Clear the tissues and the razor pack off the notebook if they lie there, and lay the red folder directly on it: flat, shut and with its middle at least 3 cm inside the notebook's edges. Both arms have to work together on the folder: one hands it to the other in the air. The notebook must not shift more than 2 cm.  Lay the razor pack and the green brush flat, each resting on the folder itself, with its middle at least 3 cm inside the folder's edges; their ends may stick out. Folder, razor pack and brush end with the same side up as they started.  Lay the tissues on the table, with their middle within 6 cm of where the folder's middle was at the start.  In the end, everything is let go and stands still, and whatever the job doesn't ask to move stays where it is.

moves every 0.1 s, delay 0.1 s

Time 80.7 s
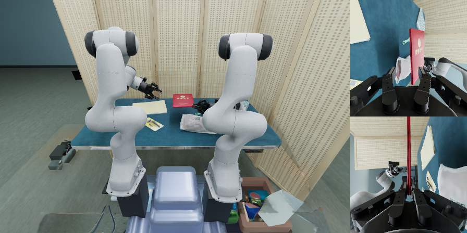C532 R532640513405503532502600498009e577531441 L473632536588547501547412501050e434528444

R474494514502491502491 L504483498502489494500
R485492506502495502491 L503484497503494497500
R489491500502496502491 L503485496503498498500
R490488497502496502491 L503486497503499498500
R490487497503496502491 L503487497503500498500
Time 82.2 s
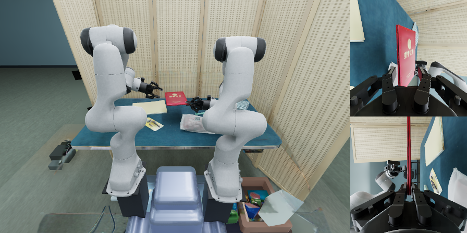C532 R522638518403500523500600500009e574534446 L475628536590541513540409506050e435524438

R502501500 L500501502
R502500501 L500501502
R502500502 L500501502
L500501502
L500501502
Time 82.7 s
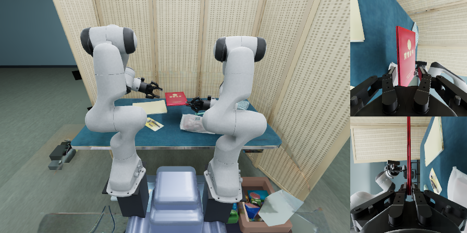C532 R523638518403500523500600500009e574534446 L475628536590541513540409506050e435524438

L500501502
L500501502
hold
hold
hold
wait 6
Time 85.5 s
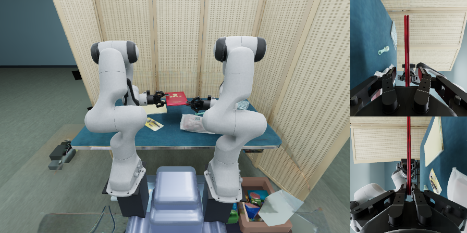C532 R523638518403500523500600500009e574534446 L489639538599501516501400500048e430540460

L500497498500501499460
L499498499500501499464
L499499499500501500473
L499500499500500500483
L500499499500501500491
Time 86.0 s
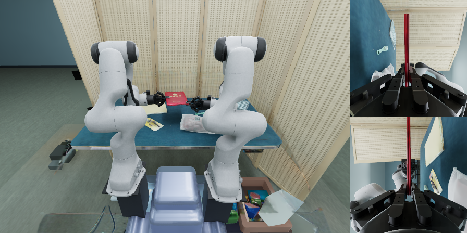C532 R523638518403500523500600500009e574534446 L489638538599500515500400500009e430540460

R501502499 L500499499500501500491
R501502499 L500499499500501500491
R500502499
R500502499
R500502499
R500502499
R500502499
R500502499
R500502499
R500502499
R500502499
R500502499
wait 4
R501501500500500500540
R501501500500500500540
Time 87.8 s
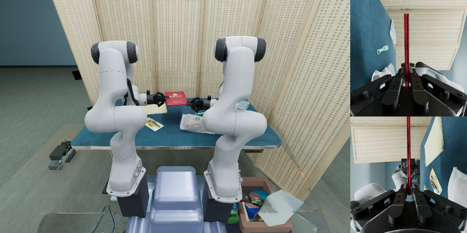C532 R523638518403500523500600500009e574534446 L489638538599500514500400500009e430540460

R501501500500500500539
R500499500500499500531
R500497500501499501523 L499503502
R499496501501499501515 L499503502
R499496501501499501507 L499503502
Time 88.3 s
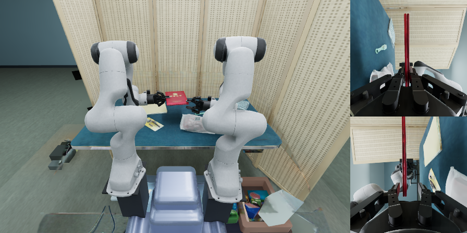C532 R523639518403501524501600499046e574534446 L489637537599499513499400499009e430540460

R499496501 L499503502
R499496500 L500503502
R499496499 L500503502
R499497499 L500503502
R499498499 L500502502
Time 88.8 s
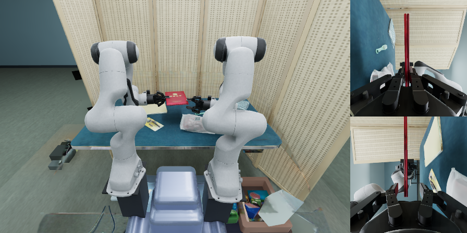C532 R523639519403500523500600500050e574534446 L489638537599499514499400500009e430540460

hold
hold
R505500497 L497500503
R510500496 L493499506
R524501493499500499500 L481500514500499501491
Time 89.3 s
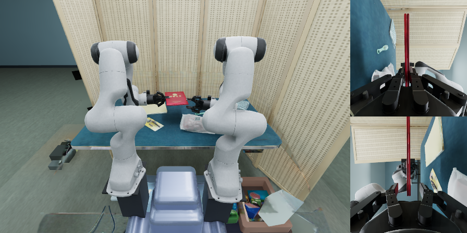C532 R523638518403500523500600500050e574534446 L489638538599500514500400500009e430540460

R537501492499501498500 L469501522
R543503495494506492500 L453504532499500505491
R544504499490510487500 L442508538499501509491
R533506506482515477500 L433512543498501514491
R522505510475518469500 L430516547498501518491
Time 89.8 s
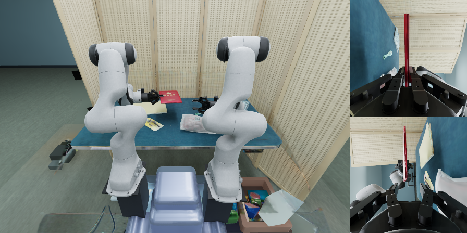C532 R536642519404508528507600495050e576532443 L474639547598506518506400502009e426543461

R513501513470519463500 L429518549497501520491
R507496514468520461500 L429519550496502522491
R505494513467519460500 L434521548496502521491
R507496510469518461500 L437523547497502520491
R508497507478515471500 L459518534498502514491
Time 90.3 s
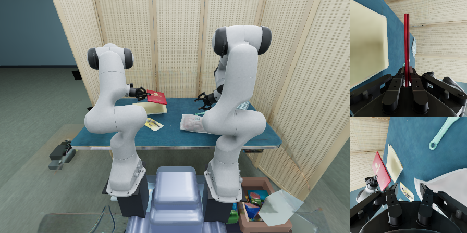C532 R542646526428562532547577456050e567522428 L447645563593531519531405506009e422549465

R511499510481513474510 L471522526498502510491
R513502509485511479510 L486518515498502506491
R515503512483511477508 L485522514499502506491
R512501514486511479500 L489515510499502505491
R510501519484511475500 L491518508499502504491
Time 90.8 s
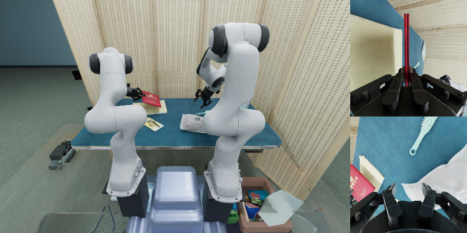C532 R545645528456588518562545436059e563521424 L437652571589541518540409509009e419556470

R508502520488510478500 L494512506500502503491
R510503524484511472500 L496518505500502502491
R513505528480512466500 L496519504500502502491
R516505533478513459500 L497521503501502502491
R517509542485517456500 L497517503501502502491
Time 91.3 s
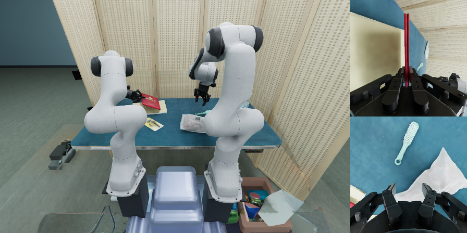C532 R549646531492600499566505425060e559524430 L436658572589543518541410510009e419560472

R516515548492519454500 L497512504502502502491
R515526549506522459500 L498506504503503502491
R514535548518523463500 L498502504503503501491
R515542542528521473500 L498500504503503501491
R515545538533518481500 L498499503503503501491
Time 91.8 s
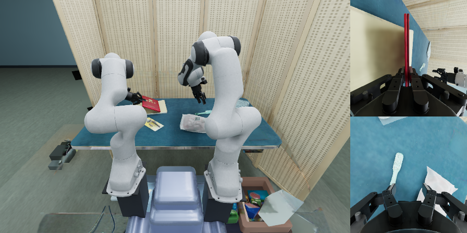C532 R556653544542590493540474412060e547536446 L435662572589543517542410511009e419563473

R516542530530513490500 L498499503503503501491
R517539521524509495500 L499499502503502501491
R513528513516505499500 L499499501502502501540
R508519509510503500500 L499499500501502501540
R501508506507502501500 L500499500501501500540
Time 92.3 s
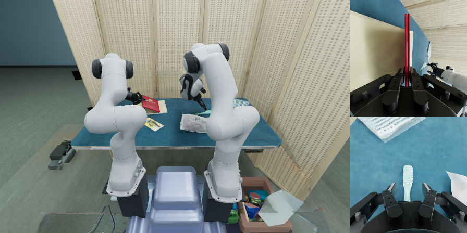C532 R563669553555583510526494404060e539544453 L435662572588544517543410509015e418564473

R496501505505501502500e502499500 L500500500500501500540
R494498505505501502500e502498499 L500501499500500500540
R494498505505501502500 L500501498500500500540
R493498504505501502500 L500502499500500500537
R493498504504501502500 L500502499500500500528
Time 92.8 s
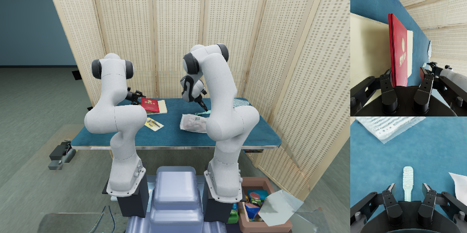C532 R564670553556582511525496403060e539546454 L435662573588544517543410508062e418564473

R494499502503501502500 L500504499500500500519
R495499501 L500506499500500500509
R497499500 L500507500
L500507500
R501498499 L497505500
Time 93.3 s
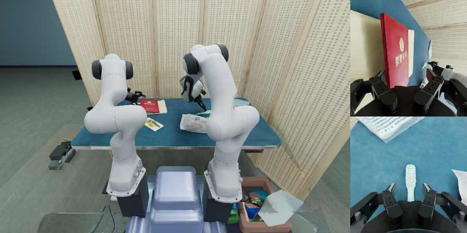C532 R563670554555583514525500403060e539546454 L435664572588544516543410508085e418565474

R501498499 L494503500
R501499498 L484501499
R501500498 L475500497
R501501498 L468499495
R501501498 L464498494
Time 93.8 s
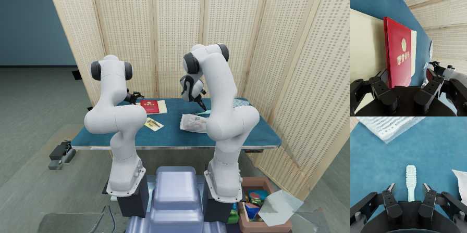C532 R563670555555583514524500403060e539545453 L431665572588544517544410508085e416566474

R501500498 L467487494
L471477494
L481472496
L489469497
L496476497
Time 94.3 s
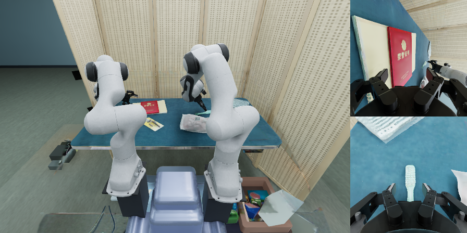C532 R563670554554583513524500403060e539545453 L418660570589543517543410506085e410567472

L500483497497500500500
L502490496496500500500
L502494496496499500500
L502495496496499500500
L502495496497499500500
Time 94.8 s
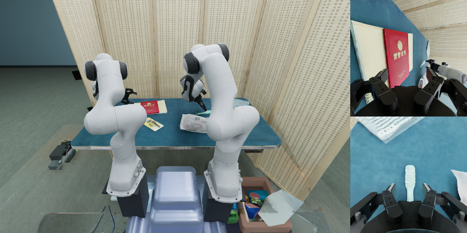C532 R563670554554583513524500403060e539545453 L417656570589543517543410505085e410565471

L501495496
L501496497
L502497497
L503499497
L503500497
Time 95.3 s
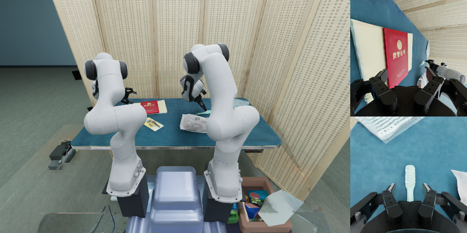C532 R563670554554583513524500403060e539545453 L417655570589543516543410508085e410564471

L502501498
hold
hold
L499501501
L499501502
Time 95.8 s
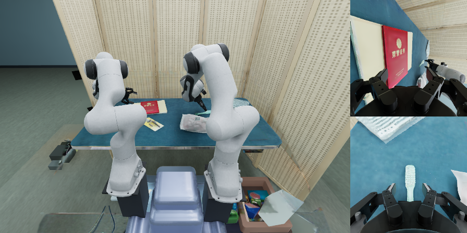C532 R563670554554583513525499403060e539545453 L418655569589543516543410508085e411563471

L499501502
L499501502
L499501502
L499501502
L499501502
L499501502
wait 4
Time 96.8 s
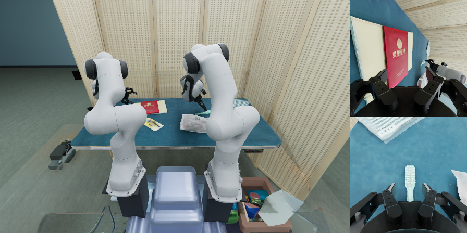C532 R563670554554583513525499403060e539545453 L418655569588544516543410508085e411563471

L501497500500500501500
L502493499
L509490489497496507500
L517489479495493512500
L531491458490487521500
L542492440485483529500
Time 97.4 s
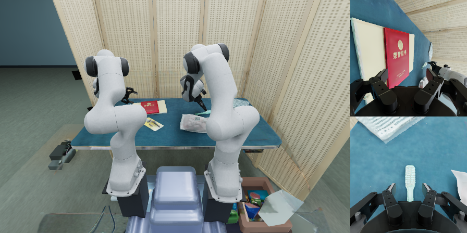C532 R563670554554583513525499403060e539545453 L419655569584550520549413511085e416557468

L552495422480480534460
L558495410477478536460
L559497402474476535461
L553498406474477531470
L536497427481481522481
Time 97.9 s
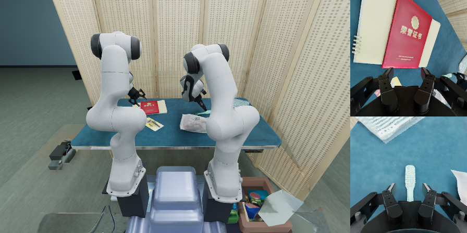C532 R563670554554583513525499403060e539545453 L438656548548586518574449544056e437531449

L529499436482482519490
L515501453486485514500
L518503452484484516500
L516503462487487513500
L522510460487487514500
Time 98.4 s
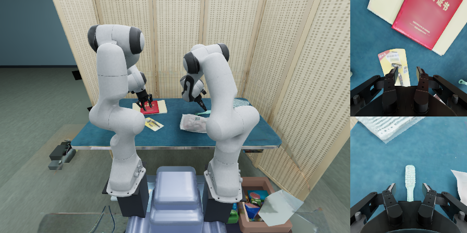C532 R563670554554583513525499403060e539545453 L450656527525597504573479565042e444522434

L526517457486486513500
L521524462489488511500
L516528469491491508500
L507525482495494505500
L500522492497496504500
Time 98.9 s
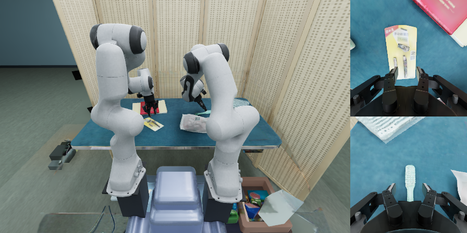C532 R563670554554583513525499403060e539545453 L460662514513599492567497574042e447521431

L497516498499496503500
L497512501499497502500
L498508501499497502500
L499507501499497501500
L499506502499497501500
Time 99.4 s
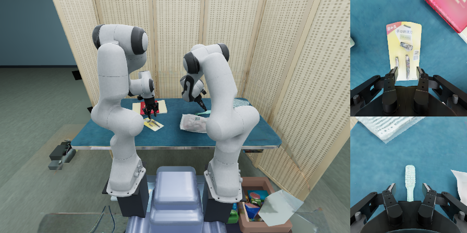C532 R563670554554583513525499403060e539545453 L460665512511599491567499574042e448522433

L499506502499497501500
L499506502499497501500
L500505502
L501503503
L501501503
L501499503
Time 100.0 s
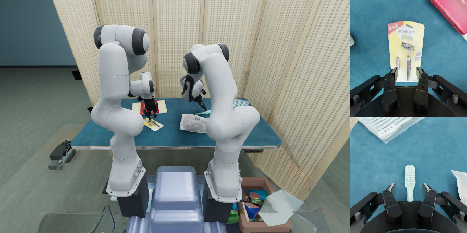C532 R563670554554583513525499403060e539545453 L459667512510599491565500576042e448523434

L500498503
L500499502
hold
hold
hold
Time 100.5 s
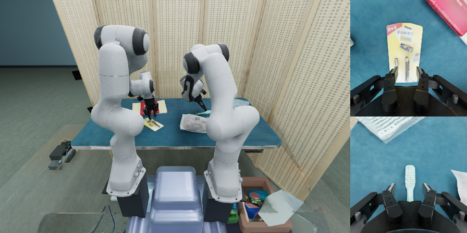C532 R563670554554583513525499403060e539545453 L459667513511599491565500576042e449523435

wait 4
L500502499
L499505500
L499514500
L498521501500500500500
L499525502
L499526502
L499520503
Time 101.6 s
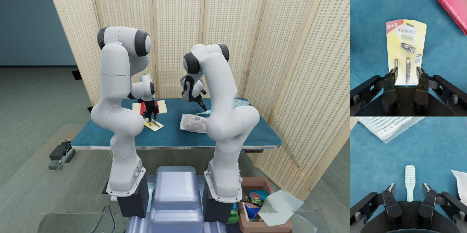C532 R563670554554583513525499403060e539545453 L460672512511599490563501578042e450525438

L499513504
L498506505502502501500
L498502505503502500500
L498500505503502500500
L498500504503502500500
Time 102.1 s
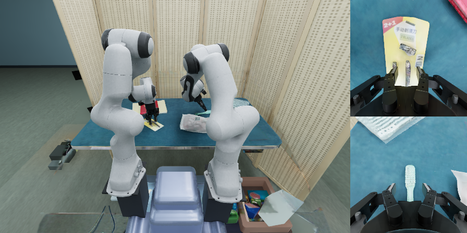C532 R563670554554583513525499403060e539545453 L460676512511599489563502578042e452527441

L498500503502502500460
L498500502502501500460
L498500501501501500462
L499500500501500500472
L499500499500500500482
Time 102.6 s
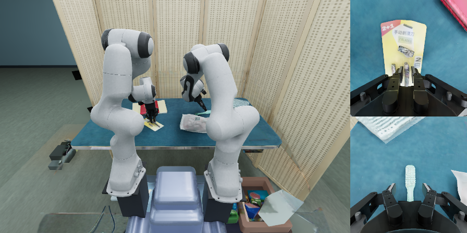C532 R563670554554583513525500403060e539545453 L459676513511599491564500577013e452527441

L500500498500500500491
L500501498500500500494
L500501498500500500494
L500500498500500500494
L500500498
L500501498
L500500498
L500500498
L500497497
L500493496
L501482494
L502470492
L499457500500503500494
L496448507499506501494
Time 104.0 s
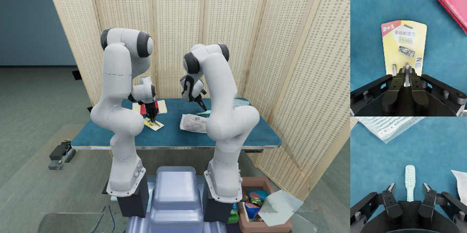C532 R563670554554583513525499403060e539545453 L460674513511599492565499576006e451526440

L487447528498512501494
L479451547498517501494
L471463568498522501494
L464475581498526502494
L459489589497529504494
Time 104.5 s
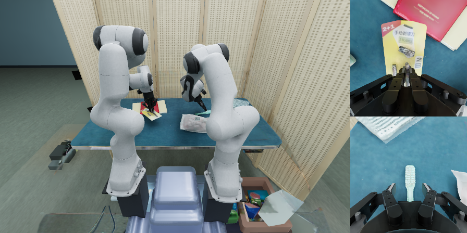C532 R563670554554583513525500403060e539545453 L457659523512599492575496565006e447523436

L458500593496530505494
L461508593496529505494
L464511593496527505494
L470516578496522504494
L475518565496517504494
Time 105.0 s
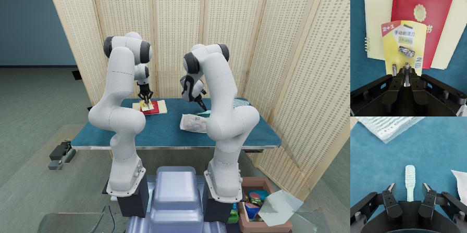C532 R563670554554583513525500403060e539545453 L442658556508599490594496533006e448537457

L482521543496510504494
L488521527496506504494
L492517516497504504494
L494513510497502503494
L495506508498502503494
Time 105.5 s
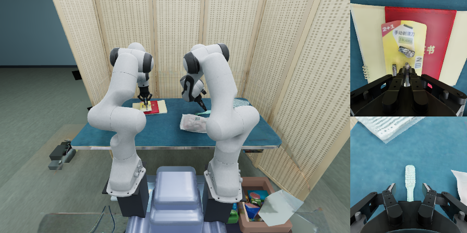C532 R563670554554583513525500403060e539545453 L438669567506599488597497523006e447552469

L494502508499501503494
L494497509
L493498508
L493498508
L493498508
L493497508
L493497508
L494498507
